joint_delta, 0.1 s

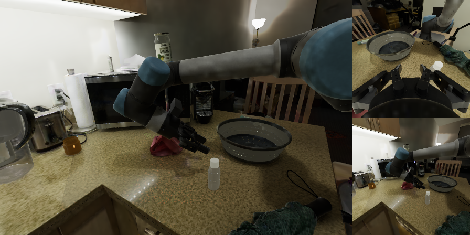R joints -168 -42 49 -44 -109 167, 551 174 97, -67 -48 -56, -58 81 -1, 56. Camera 328 627 390, 54 -76 -36, -82 -57 -5

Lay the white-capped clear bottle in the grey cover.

R495550417550642601506
